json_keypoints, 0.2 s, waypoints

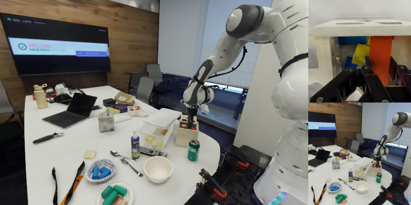R 508 -237 119, -1 2 -100, -55 84 2, 31. Camera 43 505 609, 71 -62 -34, -65 -76 3
{"arm": {"points": [509.2, -239.0, 238.8, 522.0, -258.6, 118.3, 493.8, -215.6, 119.3]}}

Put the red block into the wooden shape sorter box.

{"arm": {"points": [510.9, -238.7, 226.6, 516.9, -246.9, 106.6, 505.6, -230.4, 106.6]}}
